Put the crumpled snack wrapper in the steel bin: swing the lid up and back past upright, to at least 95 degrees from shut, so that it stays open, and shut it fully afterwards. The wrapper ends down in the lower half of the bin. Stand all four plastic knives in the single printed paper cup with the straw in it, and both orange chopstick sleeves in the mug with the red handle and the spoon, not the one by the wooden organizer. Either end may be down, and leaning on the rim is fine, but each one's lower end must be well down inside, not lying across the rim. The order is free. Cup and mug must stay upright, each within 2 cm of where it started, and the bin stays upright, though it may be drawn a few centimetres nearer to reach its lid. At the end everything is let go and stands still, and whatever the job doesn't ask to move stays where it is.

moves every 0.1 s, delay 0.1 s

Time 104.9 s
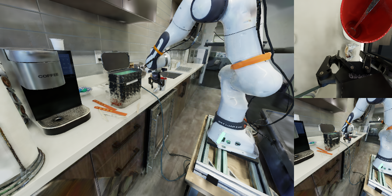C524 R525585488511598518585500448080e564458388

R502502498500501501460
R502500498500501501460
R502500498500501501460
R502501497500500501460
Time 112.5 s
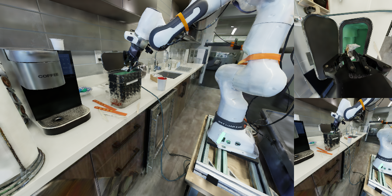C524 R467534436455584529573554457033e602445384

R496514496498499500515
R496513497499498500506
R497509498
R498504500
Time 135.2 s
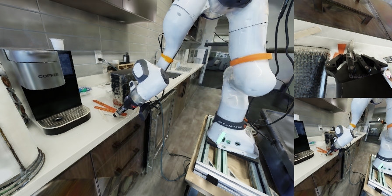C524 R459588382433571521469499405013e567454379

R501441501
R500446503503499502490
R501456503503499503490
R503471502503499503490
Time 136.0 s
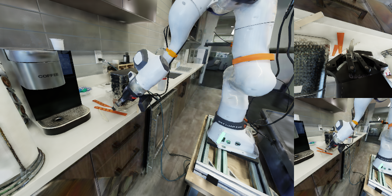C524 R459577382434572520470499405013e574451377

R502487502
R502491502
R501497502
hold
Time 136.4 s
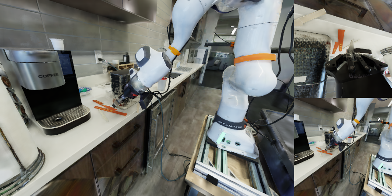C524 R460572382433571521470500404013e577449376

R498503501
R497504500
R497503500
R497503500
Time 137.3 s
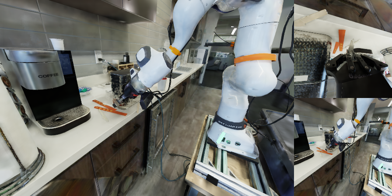C524 R460573382433571522470501405013e577449376

R497501499
R497499499
R497499499
R498499500
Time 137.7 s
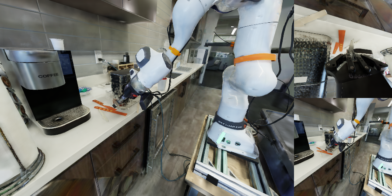C524 R460573382433571522470501405013e577449376

hold
hold
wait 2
R495492500501498496490
R487483501501495494490
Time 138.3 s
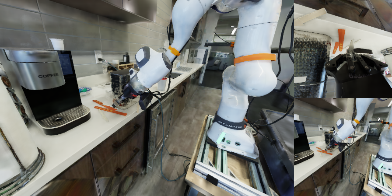C524 R459573382433571522470501405013e576450376

R483478500501494492490
R481476502501492492490
R484479503501493493490
R485479501502493493490
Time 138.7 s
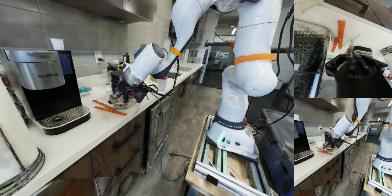C524 R454567383438576520474504404013e577450377

R486479500502493493490
R490482500502492493490
R489478501503492492490
R490477501503491491490
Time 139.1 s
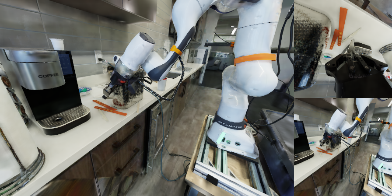C524 R447561384442579517480506402013e577450377

R484467503505490488490
R488469503504491490490
R479459504505489487490
R475456509506488485490
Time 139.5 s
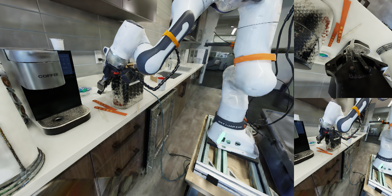C524 R441554384449585514489510401013e577449376

R469451514506486483490
R468455520505486483490
R468463524504486482490
R472475532504487482490
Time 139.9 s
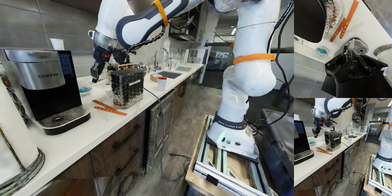C524 R435540387462592514505517402013e574450376

R475482536504487483490
R481490543503488484490
R487494547503489485490
R490496536501493490490
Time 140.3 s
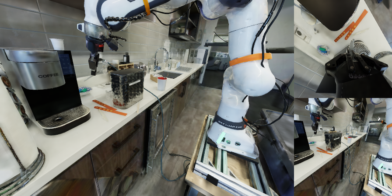C524 R431535398477596515521520404013e566455379

R495500537501494491490e479517518
R501502539501494491490e483515518
R504503539502494492490
R507504545503494492490
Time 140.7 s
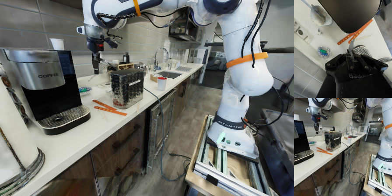C524 R431536408486598514530517406013e560460384

R510505547504494492490
R512506549504494492490
R514506551505494491490
R516505552505494490490
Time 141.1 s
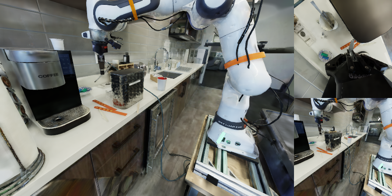C524 R435539420493599514538516409013e557463388

R515504549505494491490
R515502550506493490490
R517500551506493489490
R515499546506493490490
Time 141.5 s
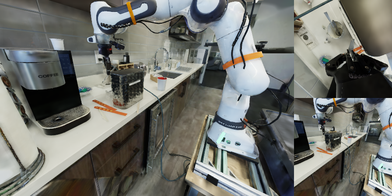C524 R440542433501599516546514412013e555466392

R516497547506493489490
R518496548506492487490
R515495543506493489490
R515493543506492489490
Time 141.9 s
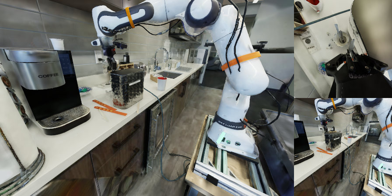C524 R446543444511597520555510417013e552469395

R515492541506492489490
R515491538506492489490
R511491530506495491490
R509491527505496492490
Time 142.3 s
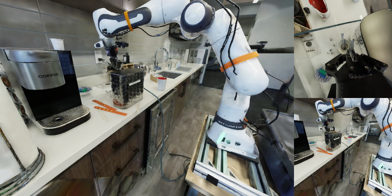C524 R451542453519595524563506423013e550473397

R509490524505496493490
R508490523505496493490
R508490521506497494490
R507490520506498495490
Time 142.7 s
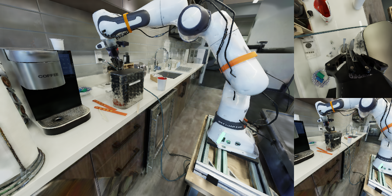C524 R453542458524593526568503427013e548476398

R507490518505498495490
R507490517505498495490
R507490517505498495490
R505491516505499496490
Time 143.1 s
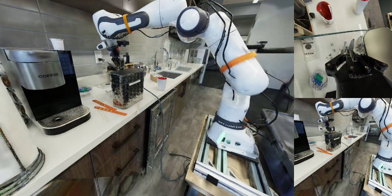C524 R455541461527592528570501429013e547477399

R504491513505500497490
R502492511505500498490
R502492510505501498490
R502492509505501499490
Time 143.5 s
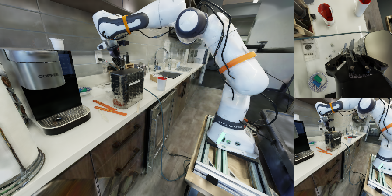C524 R456541462529591529571500430013e547478399

R502492509505501499490
R502493507504501499490
R502496504
R501498502
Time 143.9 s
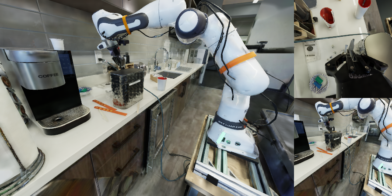C524 R456539464530590532571501430013e546478399

hold
hold
hold
hold
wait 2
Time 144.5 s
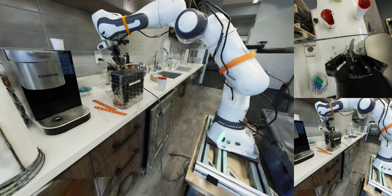C524 R456539464530590532571502430013e546479398

hold
R497510497
R494520495
R492530492
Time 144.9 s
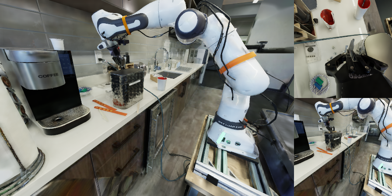C524 R456539464530590532571502429013e546479398

R490536492
R489537492
R490535493
R491530494
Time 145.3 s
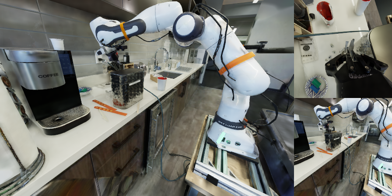C524 R454549462532589532570501429013e544482398

R492527495
R494518497
R495516497
R495514497
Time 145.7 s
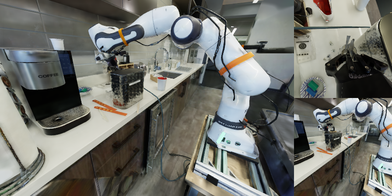C524 R452556460532589532570500429013e542484398

R496514497
R496511498
R497511498
R496510498
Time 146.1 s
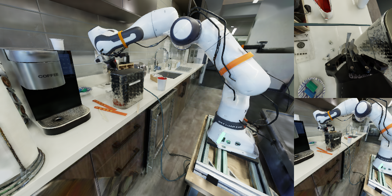C524 R451559459532589532570501429013e541485398

R496511498
R496512498
R496512498
R497509499
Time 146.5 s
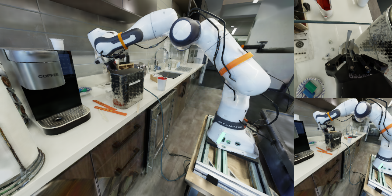C524 R451562459532589532570501429013e541486398

R498506499
R498503500500499502514
R498502500500499502514
R498502500500499502514
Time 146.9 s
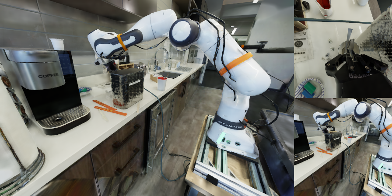C524 R450563459532589532570501429017e541487398

R499502500500499502506
R500502499
R502501499
R503499500
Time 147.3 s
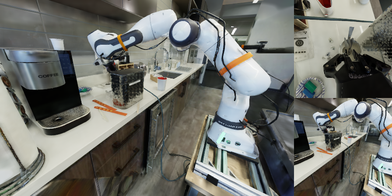C524 R449564459530590532571502429027e541487398

R503497500
R503496500
R502497499
R501499498
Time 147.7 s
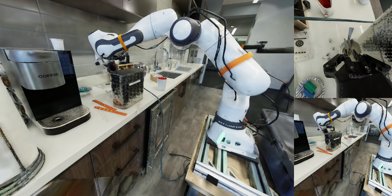C524 R450564459530590533571502429027e541486399

R500500498
R499501499
hold
hold
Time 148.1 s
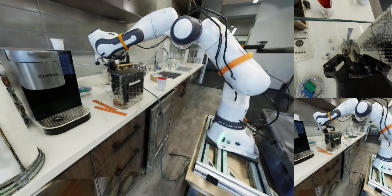C524 R450563458530590532571502429027e542485398

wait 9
R494482495500501501500
R490464490500502502500
R486455483500506505500
R485454477500509507500
R484467470499513510500
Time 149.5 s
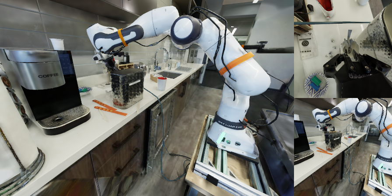C524 R447555457527591533569506428027e542485398

R485478465499516513500
R485488463498518515500
R485492463499519516500
R486495463499520517500
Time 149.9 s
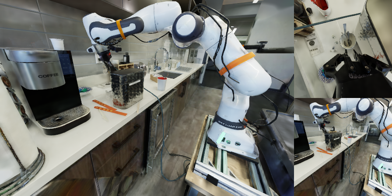C524 R439548449518594530555516418027e542482395

R489495462499520517500
R491496460499520517500
R495497459499520517500
R498500456499520517500
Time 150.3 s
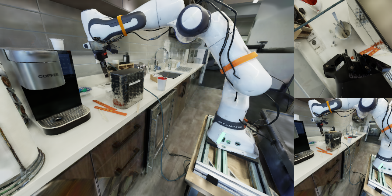C524 R432547439505596528534525409027e545477392

R502502455499520517500
R506506452499520517500
R509508451499521517500
R514510451500520517500
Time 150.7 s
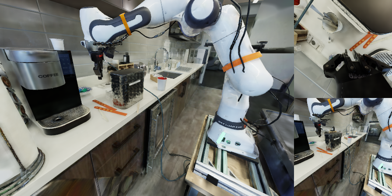C524 R426548426492596528510529405027e550470388

R517511453501520516500
R519508468502515511500
R520509471502515512500
R519510471502516513500
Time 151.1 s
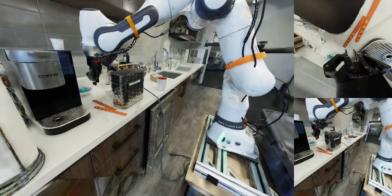C524 R426552411482594530488528405027e555464383

R518507480502513511500
R520509477502514511500
R520510476502516513500
R521512475502518516500
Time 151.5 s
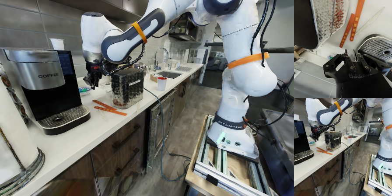C524 R427556402475591534471526408027e558460379

R523515474502520517500
R526516477502520518500
R527515481502520518500
R528515485501520518500
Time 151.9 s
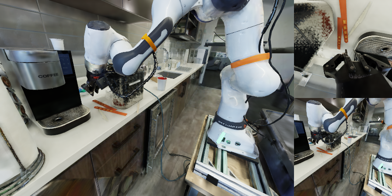C524 R430562392466585541450521416027e560458374

R528514487501521518500
R527515490501520518500
R525516491501519517500
R522520495501516514500
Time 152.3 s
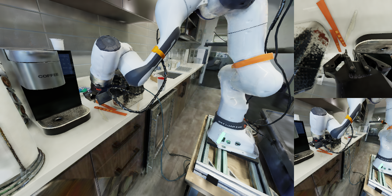C524 R435569386460577549431510428027e561458370

R519521499501513510500
R514518504502510507500
R508517507503507504500
R505515509503505503500
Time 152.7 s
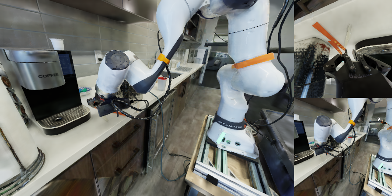C524 R440576382457574552423501436027e560458368

R503513509503504502500
R502511509503503501500
R502509508503502501500
R501508508504502501500
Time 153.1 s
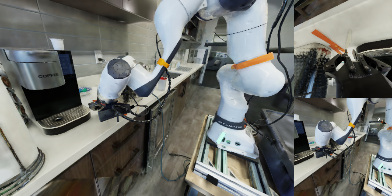C524 R441580382457573553421499438027e558459367

R500508507504502501500
R500508507503502500500
R500505508503502500500
R499502509504501500500
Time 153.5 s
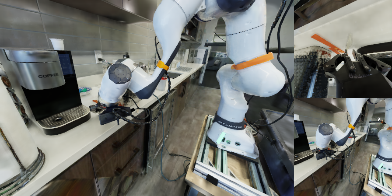C524 R442583382457573554421498439027e557460366

R498499509504501500500
R497498509504501500500
R497498508503501500500
R497498508503501500500
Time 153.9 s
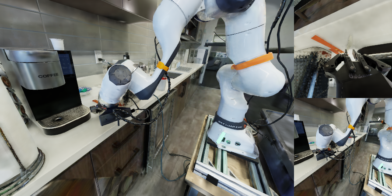C524 R442584382457573554421499439027e557461366

R498498507503501500500
R498499505
R499500502
hold
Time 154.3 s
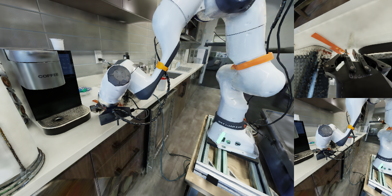C524 R442583384458571556420500440027e556461366

hold
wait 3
R500503500
R500506500
R500507500
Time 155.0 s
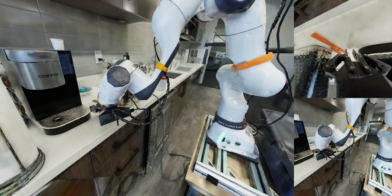C524 R441584384458571557420501440027e556461365

R500509500
R500510500
R499508499
R499508499
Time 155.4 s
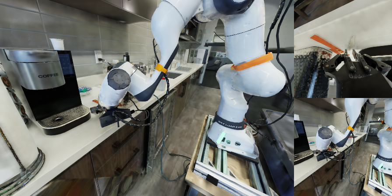C524 R442586384458571557420501440027e555462365

R499509499
R499507499
R499505499
R499503498
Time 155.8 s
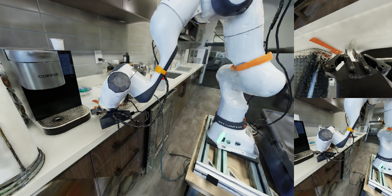C524 R442588385458571557420502440027e554463365

R499502498
R499502498
R500502498
R500502498
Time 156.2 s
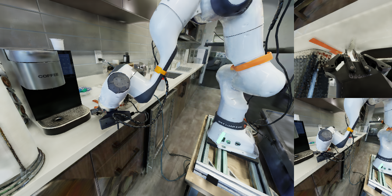C524 R442588385458570557420501440027e554463365

R500502498
R500502499
hold
hold
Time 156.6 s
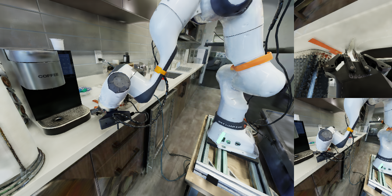C524 R441588384458571557420500440027e554463365

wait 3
R501503500
R501504500
R501504500
R501504500
R501504500500500500474
R501504500500500500474
